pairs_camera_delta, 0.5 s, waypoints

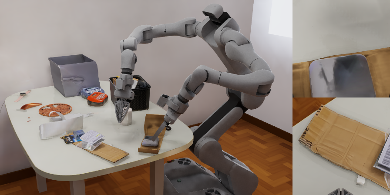R -134 117 1761, -13 98 -14, -96 -9 25, 0. L 56 187 1760, -48 74 46, 35 -32 88, 102. Camera 841, 0 -94 -34

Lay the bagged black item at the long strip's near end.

R: position x=+0 y=+0 z=+0 rotation rx=+0.0 ry=-0.1 rz=+0.0 | L: position x=-44 y=+36 z=+32 rotation rx=+0.2 ry=-2.6 rz=-0.6 grip=+2
